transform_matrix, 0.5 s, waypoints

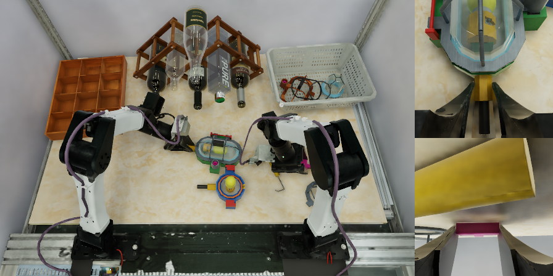R 261 -317 10, -5 -39 -92, 99 -14 1, 45. L 331 59 24, -17 -88 -45, -98 20 -2, 20. Camera -153 -37 957, 48 4 -87, 0 -100 -4
right matrix: 0.133 0.990 -0.050 0.261 0.909 -0.142 -0.393 -0.317 -0.396 0.007 -0.918 0.010; gripper: 0.045
left matrix: -0.104 -0.980 -0.167 0.331 -0.441 0.196 -0.876 0.059 0.892 -0.017 -0.453 0.024; gripper: 0.020

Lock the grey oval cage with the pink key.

right matrix: 0.141 0.989 -0.035 0.261 0.945 -0.145 -0.294 -0.299 -0.296 0.008 -0.955 0.082; gripper: 0.000
left matrix: -0.097 -0.982 -0.159 0.331 -0.462 0.186 -0.867 0.060 0.882 -0.011 -0.472 0.022; gripper: 0.000
